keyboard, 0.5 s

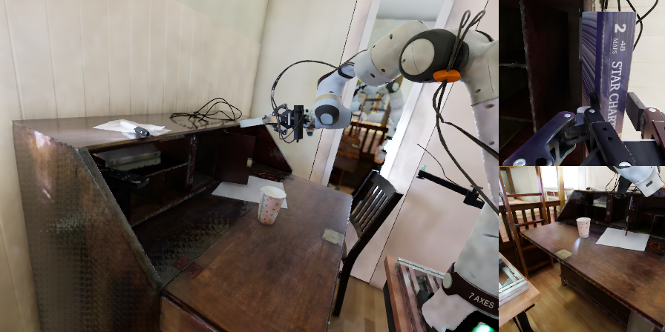R 108 146 1096, -88 23 42, -21 -97 10, 33. Camera 434, 5 33 94, 99 -16 0

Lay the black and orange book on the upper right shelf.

> d8 f55 w23 i2 e2 j5 x33
